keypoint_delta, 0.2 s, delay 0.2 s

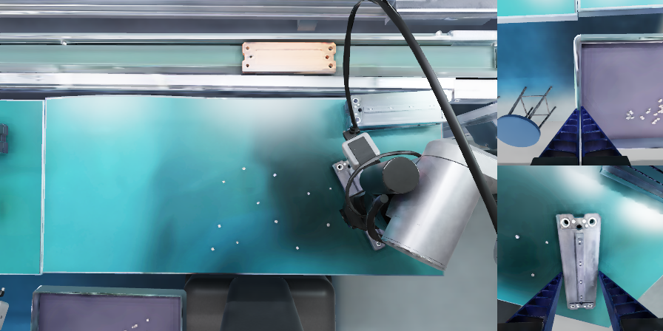R 199 684 -33, 0 100 0, 90 0 44, 57. L -382 684 -284, -1 100 0, 100 1 -2, 5. Camera 704, -1 100 4, 100 1 0

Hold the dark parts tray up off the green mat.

R493504498488500500512500500 L500561501496501501506501500
